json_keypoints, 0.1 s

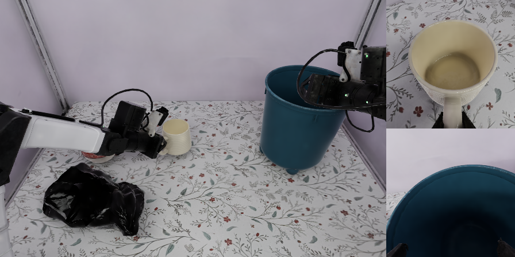R 401 -308 302, 90 17 -39, 9 -98 -20, 94. L 429 120 87, 62 -45 -64, -58 -81 1, 16. Camera -172 4 651, 77 2 -64, 1 -100 -1
{"right": {"points": [293.0, -327.8, 348.9, 396.3, -252.3, 313.2, 406.7, -363.6, 290.2]}, "left": {"points": [354.1, 174.3, 163.8, 418.2, 105.9, 86.8, 439.1, 135.1, 86.6]}}

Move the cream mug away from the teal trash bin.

{"right": {"points": [293.0, -327.8, 349.1, 396.4, -252.3, 313.5, 406.7, -363.7, 290.4]}, "left": {"points": [355.9, 185.6, 165.1, 434.1, 126.6, 95.1, 444.4, 143.7, 95.1]}}
